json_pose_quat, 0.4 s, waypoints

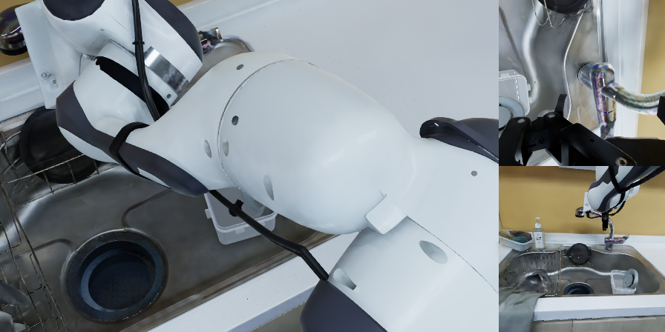R 783 159 488, 52 -22 -82, 81 -15 56, 88. Camera 91 341 1153, 50 -30 -81, -51 -86 0
{"arm": {"position": [0.783, 0.159, 0.488], "rotation": [0.262, 0.746, 0.596, 0.142], "gripper": 0.088}}

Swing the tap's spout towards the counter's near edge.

{"arm": {"position": [0.830, 0.193, 0.565], "rotation": [0.267, 0.726, 0.569, 0.279]}}
